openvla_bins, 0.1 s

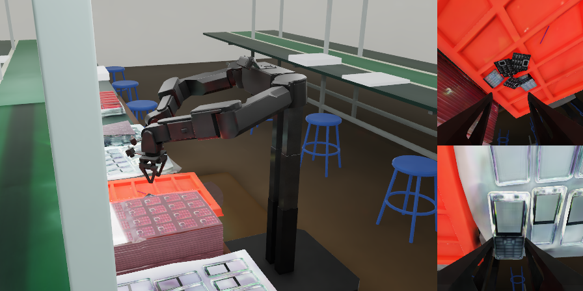R -288 53 2012, -1 94 34, -37 -32 87, 53. L -237 116 1660, 0 94 34, 28 -33 90, 62. Base. Camera 812, 0 -94 -34

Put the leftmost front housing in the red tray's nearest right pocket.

130 124 126 129 125 126 123 128 128 128 128 128 128 160 128 128 128
